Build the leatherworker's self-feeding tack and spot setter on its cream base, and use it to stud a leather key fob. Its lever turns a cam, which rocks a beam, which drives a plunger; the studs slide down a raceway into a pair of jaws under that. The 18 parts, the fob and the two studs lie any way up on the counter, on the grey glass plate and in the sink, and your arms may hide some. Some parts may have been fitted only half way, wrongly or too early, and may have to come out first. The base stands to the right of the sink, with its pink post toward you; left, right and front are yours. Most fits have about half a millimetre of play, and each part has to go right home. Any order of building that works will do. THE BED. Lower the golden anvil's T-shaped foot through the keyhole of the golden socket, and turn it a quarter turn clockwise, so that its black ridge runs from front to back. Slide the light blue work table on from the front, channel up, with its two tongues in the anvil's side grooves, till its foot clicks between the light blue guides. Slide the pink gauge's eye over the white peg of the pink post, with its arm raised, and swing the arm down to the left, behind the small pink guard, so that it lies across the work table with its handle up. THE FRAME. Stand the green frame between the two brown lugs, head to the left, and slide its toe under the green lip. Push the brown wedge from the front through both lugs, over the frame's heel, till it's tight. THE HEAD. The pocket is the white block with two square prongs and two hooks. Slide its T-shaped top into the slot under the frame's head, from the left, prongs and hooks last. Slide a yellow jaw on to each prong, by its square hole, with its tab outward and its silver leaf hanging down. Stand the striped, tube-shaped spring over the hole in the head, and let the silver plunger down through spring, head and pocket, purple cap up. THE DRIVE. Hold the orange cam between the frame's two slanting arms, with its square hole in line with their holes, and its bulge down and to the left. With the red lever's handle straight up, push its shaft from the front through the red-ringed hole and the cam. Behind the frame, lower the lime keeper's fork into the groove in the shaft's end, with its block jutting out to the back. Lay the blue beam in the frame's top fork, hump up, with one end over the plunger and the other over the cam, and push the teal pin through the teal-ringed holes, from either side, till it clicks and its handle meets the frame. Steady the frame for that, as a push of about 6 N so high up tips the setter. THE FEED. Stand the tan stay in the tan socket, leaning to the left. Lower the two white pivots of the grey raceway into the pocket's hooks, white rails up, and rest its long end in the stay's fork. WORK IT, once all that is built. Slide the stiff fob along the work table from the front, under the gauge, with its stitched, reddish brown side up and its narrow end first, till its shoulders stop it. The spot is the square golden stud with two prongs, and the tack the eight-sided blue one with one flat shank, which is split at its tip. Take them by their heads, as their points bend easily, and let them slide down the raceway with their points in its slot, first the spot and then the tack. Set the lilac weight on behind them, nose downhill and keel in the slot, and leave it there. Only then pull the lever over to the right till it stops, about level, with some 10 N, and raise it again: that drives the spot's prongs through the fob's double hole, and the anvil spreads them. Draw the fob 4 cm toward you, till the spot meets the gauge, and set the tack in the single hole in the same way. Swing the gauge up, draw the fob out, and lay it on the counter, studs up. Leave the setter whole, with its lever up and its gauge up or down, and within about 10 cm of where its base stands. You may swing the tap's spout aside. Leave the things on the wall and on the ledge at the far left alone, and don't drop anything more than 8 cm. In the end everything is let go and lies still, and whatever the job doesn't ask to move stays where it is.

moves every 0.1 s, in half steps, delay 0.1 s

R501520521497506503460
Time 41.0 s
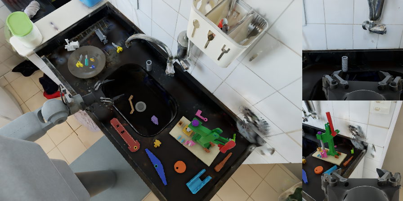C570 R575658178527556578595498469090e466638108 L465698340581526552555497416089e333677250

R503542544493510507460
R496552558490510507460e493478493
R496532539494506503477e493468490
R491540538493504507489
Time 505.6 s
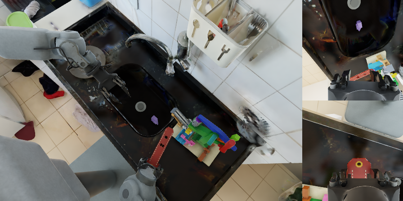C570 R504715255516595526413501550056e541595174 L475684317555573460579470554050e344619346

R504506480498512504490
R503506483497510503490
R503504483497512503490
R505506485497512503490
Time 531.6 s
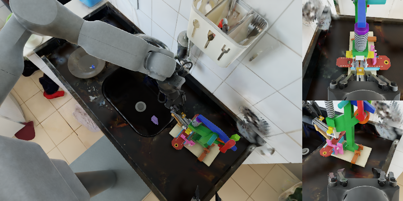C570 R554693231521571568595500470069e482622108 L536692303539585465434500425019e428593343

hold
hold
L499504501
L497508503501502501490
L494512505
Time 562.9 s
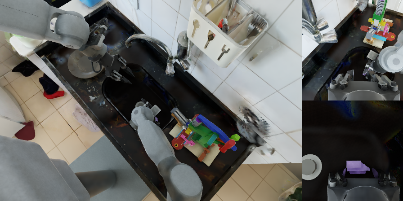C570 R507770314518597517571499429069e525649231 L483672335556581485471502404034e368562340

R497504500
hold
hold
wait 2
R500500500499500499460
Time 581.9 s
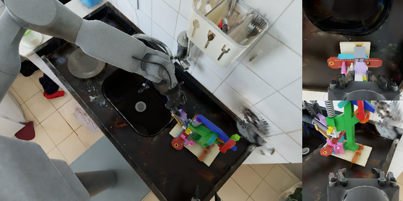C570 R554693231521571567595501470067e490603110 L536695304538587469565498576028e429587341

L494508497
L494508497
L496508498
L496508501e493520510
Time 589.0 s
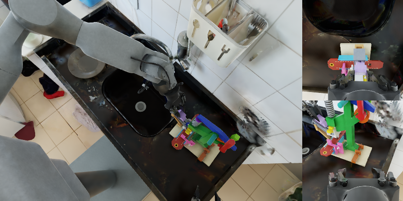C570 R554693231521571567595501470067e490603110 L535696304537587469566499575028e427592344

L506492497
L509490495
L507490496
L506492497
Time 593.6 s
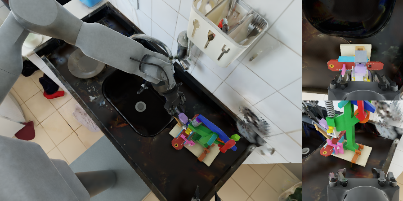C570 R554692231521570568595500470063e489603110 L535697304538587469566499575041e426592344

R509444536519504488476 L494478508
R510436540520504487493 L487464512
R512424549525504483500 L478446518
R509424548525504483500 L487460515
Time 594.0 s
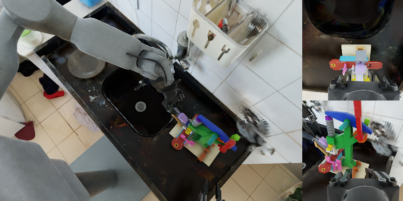C570 R557680239530557576594496467035e487604109 L532692306537587469565499576041e424589345

R507434543520502487500 L496484504
R506444536517502489500 L497500494
R507444537519502488500
R506444538519502488500
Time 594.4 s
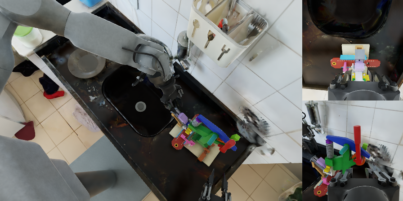C570 R560667248537542583593491463035e487606109 L531688307538587469565498576041e421587346

R504450537516502491500
R501470524509500495500
R499474520509500495500
R504472519510502493500
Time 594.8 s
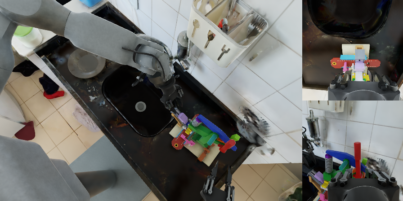C570 R561658253540532586591489461035e489607110 L531688307538587469565499576041e421587346

R501474518509500495500
R499480517507500496500
R501482513504500496500
R500488511503500497500 Le503490494
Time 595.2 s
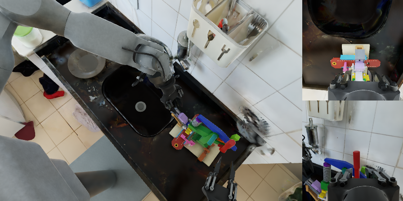C570 R562654256542525587591488460035e491608110 L531688307538587469565499576041e421587346

R501488510 Le503490494
R500488508503500497500
R500486508506500497500
R500488508
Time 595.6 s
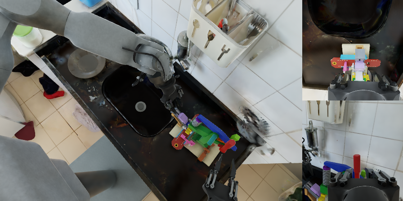C570 R562651258543523587590488459035e492609111 L531688307538587469566499576041e421586345

R498494507
R500496503
R500496503
hold
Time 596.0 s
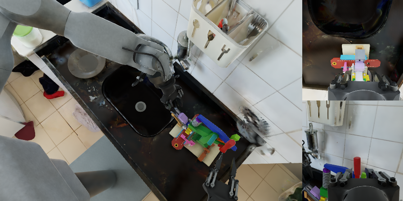C570 R562650259543522588590488459035e494609111 L531688307538587469565499576041e421586345

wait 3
R508504517
R514508533501500499500
R514510539
R511510533
R510506526
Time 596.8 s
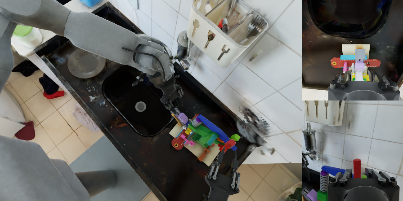C570 R565651264543521588590487458035e500610114 L531688307538587469565499576041e421586345

R508506520
R506504516
R504504513
R504504507
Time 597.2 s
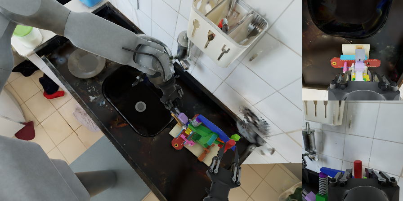C570 R566652268543521588590487459035e505610117 L531688307538587469565499576041e421586345

R504504507
R505504509
R505504512
R505504509
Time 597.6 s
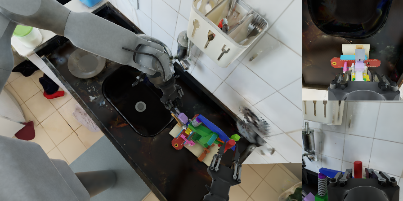C570 R567652269543521588590487459035e506610119 L531688307538587469565499576041e421586345

R503502503
hold
hold
hold
R500502500500500500487
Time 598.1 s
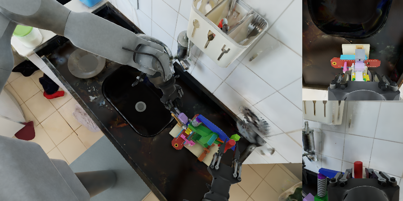C570 R567652270543521588590487459035e508611119 L531688307538587469565499576041e421586345

R500500500500500500487
R500500500500500500491
hold
hold
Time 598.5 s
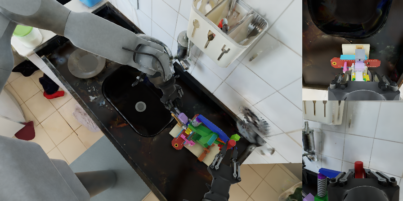C570 R567652270543521588590487459022e507611119 L531688307538587469565499576041e421586345

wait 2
R510500490507502513500
R522498482512506527500
R531498474513508532500
R531498474513508532500
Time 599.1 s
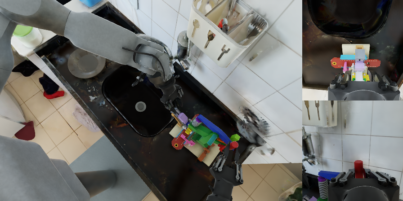C570 R569653269542522588590502457022e506611119 L531688307538587469565499576041e421586345

R531502474512508530500
R531502474512508530500
R531504474513510532500
R532506476513510532500
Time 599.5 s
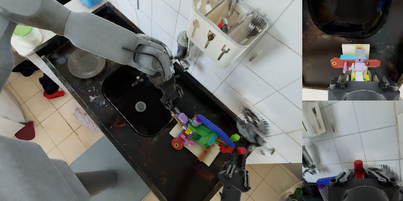C570 R574654264541523588585527454022e504611117 L531688307538587469565499576041e421586345

R528510477513508532500
R529514476513510532500
R528516477511510533500
R525518477511510533500
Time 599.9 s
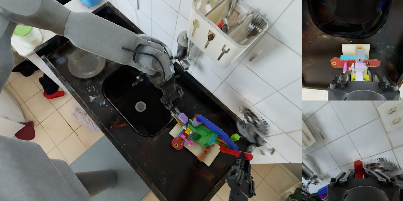C570 R578655261540524588573550453022e503611117 L531688307538587469565499576041e421586345

R529522476510510532500
R529526476510510532500
R528528477510512532500
R521526481511510533500
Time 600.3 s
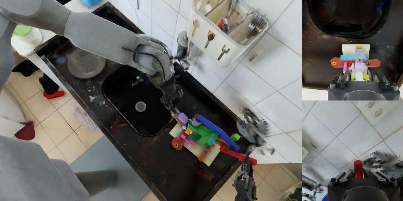C570 R582659257540526588556570454022e504611117 L531688307538587469565499576041e421586345

R519528482511510533500
R521532481511510533500
R518532484510510532500
R516536485510510532500
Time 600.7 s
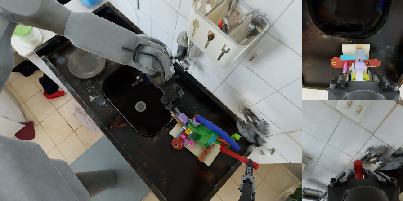C570 R585663255539527588534585459022e505611117 L531688307538587469565499576041e421586345

R515538486510510534500
R513542485510510534500
R510542488509510533500
R509544489507510534500
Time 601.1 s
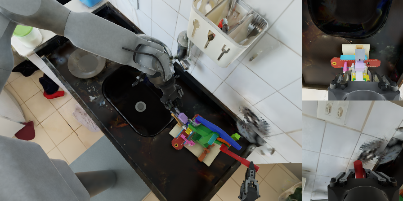C570 R588668253538527588511594466022e506611119 L531688307538587469565499576041e421586345

R506544489507510531500
R505546490506510530500
R502550490505508528500
R500548492503508527500
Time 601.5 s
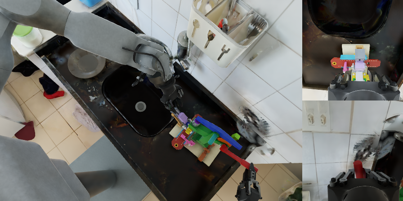C570 R589673252538529588489596473023e508613120 L531688307538587469565499576041e421586345

R499532496505506520500e465604489
R500518506511506520500e458628496
R501524504509508522500e457628504
R501520504508508517500
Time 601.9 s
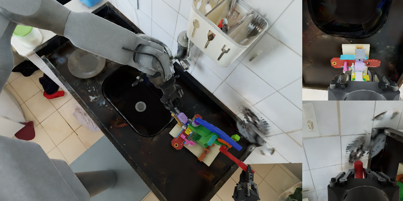C570 R589678251537532587476594476023e503627118 L531688307538587469565499576041e421586345

R498518504507506513500
R496524498504504513500e471574513
R494528497505504514500e468580519
R494530497505504514500
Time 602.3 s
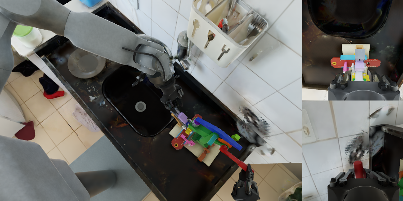C570 R589679252537530588468593482023e497643120 L531688307538587469565499576041e421586345

R494532497501504513500
R493530495497502508500e483538513
R493530495497500506500e487528509
R493528495
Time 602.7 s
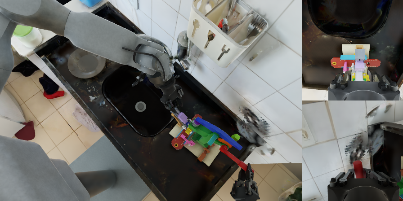C570 R589679252538529588464592485024e494651123 L531688307538587469565499576041e421586345

R495528494496500504500
R493528493496500504500
R492528494496500504500
R493528495496500504500
R493528495496500504500
R493528495494500503500
R495528494494500503500
R492528494494500505500
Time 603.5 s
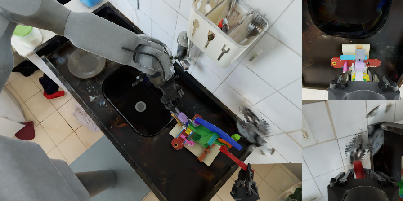C570 R589679253538528588464592486024e493653124 L531688307538587469565499576041e421586345

R492528494494500505500
R493528495496500504500
R493528495
R492528494496500504500
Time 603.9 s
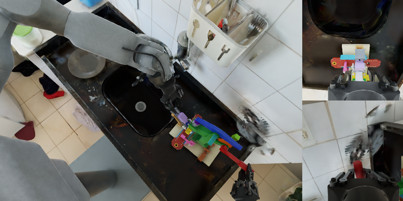C570 R589679253538529588463592486024e493653123 L531688307538587469565499576041e421586345

R492528494496500504500
R492528494496500504500
R495514494489494488500
R496498493483490475500
R496484493481488468500e493506501
R497474497484488465500e491510503
R499464501489490467500
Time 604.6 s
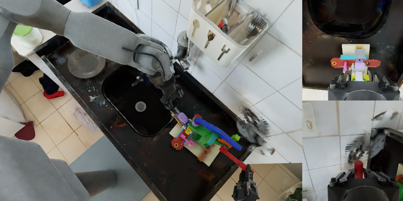C570 R589678251537532587482595473023e493652123 L531688307538587469565499576041e421586345

R496460504490490466500
R493462507489490464500
R493464507489488464500e508468485
R490464510489488464500e511460482
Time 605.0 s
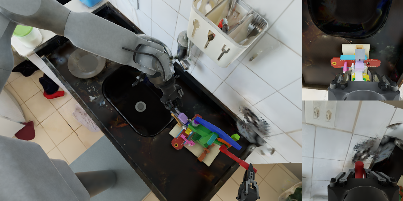C570 R588671252539529587508593465022e493651122 L531688307538587469565499576041e421586345

R487470509484488465500
R484470512484490465500
R483468513486490464500
R481470515489488464500e505470487
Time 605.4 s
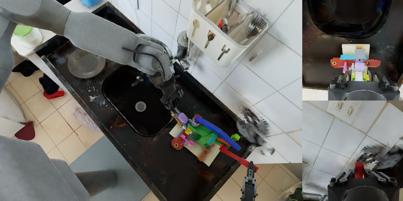C570 R587665254540528587533584457022e494646120 L531688307538587469565499576041e421586345

R481472515487488466500e508464488
R478480515484490465500
R477478519486490464500
R477478519487490466500
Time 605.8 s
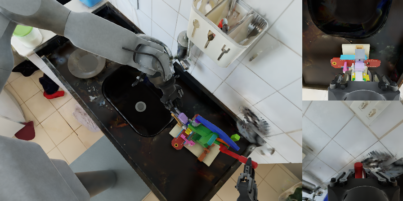C570 R584660256541526587556568453022e495642118 L531688307538587469565499576041e421586345

R477480519487490466500
R474480522487490466500
R471484522487490466500e507478496
R469486523486490464500
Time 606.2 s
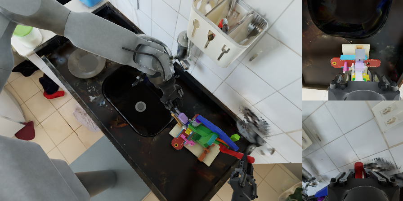C570 R580655260542524588574547452022e495639118 L531688307538587469565499576041e421586345

R469490523484490465500
R469492526484490465500
R471492524484490465500
R469498523486492470500
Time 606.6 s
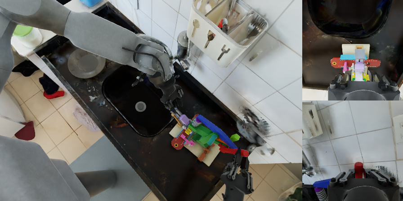C570 R575653264543522588586521453022e497635117 L531688307538587469565499576041e421586345

R472500520490494474500
R477502519491494478500
R485504511495496488500
R488504508495496491500
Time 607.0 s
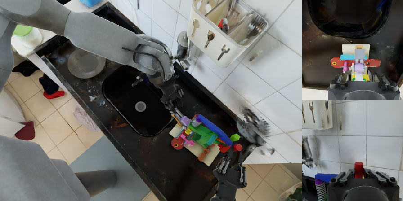C570 R571652268543521588590502456022e499633117 L531688307538587469565499576041e421586345

R488504508493496490500
R487502509495496488500
R487502509495498488500
R487504509495498488500
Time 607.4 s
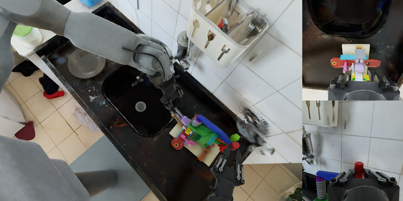C570 R569652269543521588590493457022e500631118 L531688307538587469565499576041e421586345

R485502511496496490500
R491504505497498494500
R496504501
R496502501
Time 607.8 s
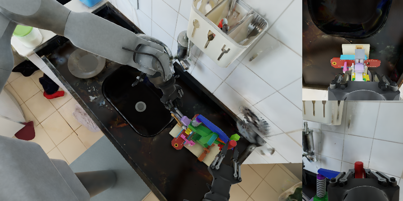C570 R568652270543520588590487458022e501630118 L531688307538587469565499576041e421586345

hold
hold
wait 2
R496498490500500500511
R491496478500500500511
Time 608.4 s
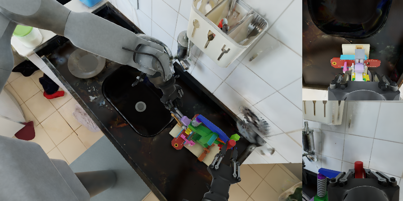C570 R567652270543521588590487459024e500631117 L531688307538587469565499576041e421586345

R480490455500500500509
R473484438
R480484437
R506508451490514504500
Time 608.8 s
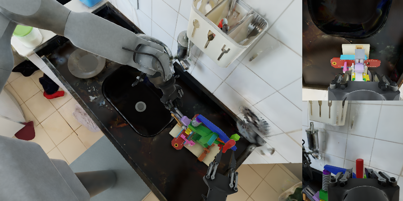C570 R562651262542521588591486460033e490636114 L531688307538587469565499576041e421586345

R527532461479522506500
R511542479474522508500
R496550487473520509500
R476556509474514510500
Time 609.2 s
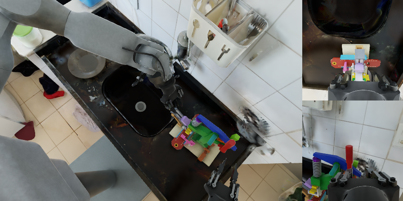C570 R566658254553537576584484449033e488635113 L531688307538587469565499576041e421586345

R471558524477510510500e592436526
R469550529481506509500e592426529
R464554528484502509500
R459558530487502512500
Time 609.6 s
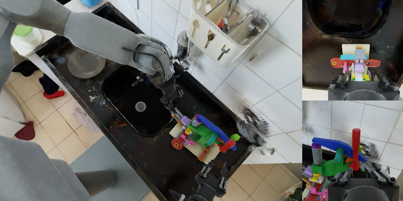C570 R562669256557551565580483443033e503625118 L531688307538587469565499576041e421586345

R456560529485502514500
R452556528485502511500
R450554525487502512500
R444560522485500514500
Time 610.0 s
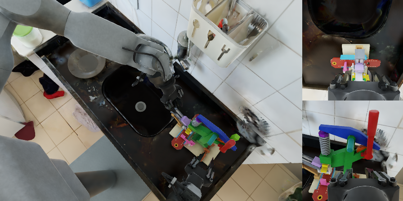C570 R554681261554561558579487440033e520611130 L531688307538587469565499576041e421586345

R447558519485500514500
R444558516487500515500e556458590
R447554516488502514500e546476585
R447556516488502517500
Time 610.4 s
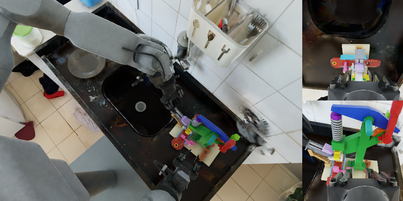C570 R544692264549571551578490439033e532599148 L531688307538587469565499576041e421586345

R447558519489502518500
R458552520491504517500
R471534513493502510500
R477524510494502508500
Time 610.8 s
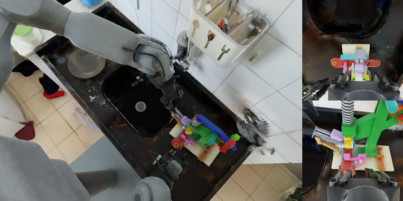C570 R535702266541580544577495437033e539597163 L531688307538587469565499576041e421586345

R474524505495502510500
R477522505494502508500
R480520505495502507500
R486514508497500506500
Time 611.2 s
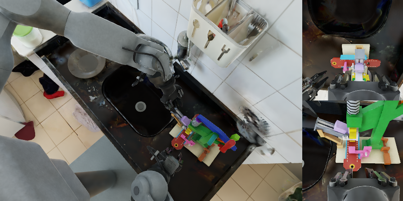C570 R530707267537584540576497436033e541597169 L531688307538587469565499576041e421586345

R487512504
R491510503498502504500
R491510503
R493506504500502503500
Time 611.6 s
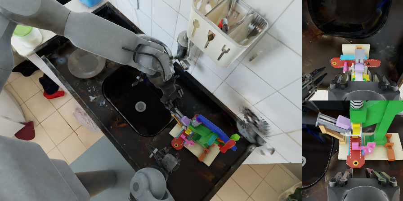C570 R527710267534586539576499435033e542598173 L531688307538587469565499576041e421586345

R491508503498500504500
R494508503
R497504503
hold
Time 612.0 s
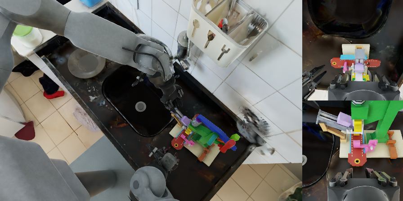C570 R526711267533587538576500435033e542598174 L531688307538587469565499576041e421586345

hold
hold
hold
R501498501500502500540
R501498501500502500540
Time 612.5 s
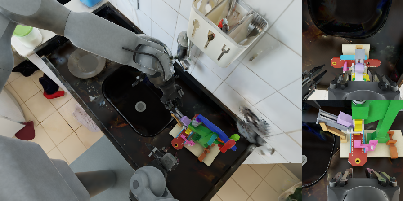C570 R526711268533587538576500435038e542598174 L531688307538587469565499576041e421586345

R501500501500500500530
R501500499500500500510
hold
hold
